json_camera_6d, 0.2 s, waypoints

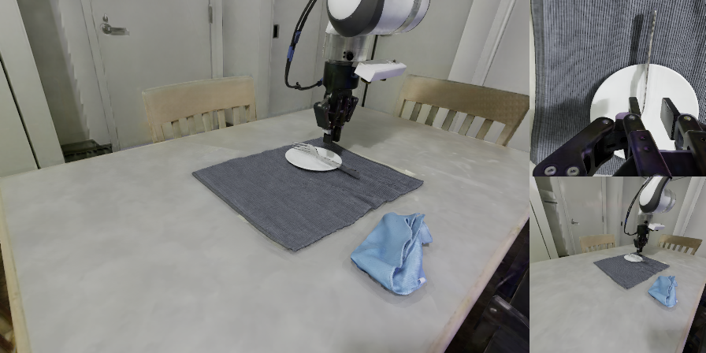R 156 -90 691, -3 88 47, -73 30 -62, 26. Camera 325, 5 -88 -48
{"arm": {"position": [0.156, -0.090, 0.691], "rotation": [0.685, 0.361, -0.633, -0.728, 0.300, -0.616], "gripper": 0.026}}

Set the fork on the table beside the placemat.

{"arm": {"position": [0.145, -0.071, 0.708], "rotation": [0.671, 0.381, -0.636, -0.740, 0.289, -0.607], "gripper": 0.021}}
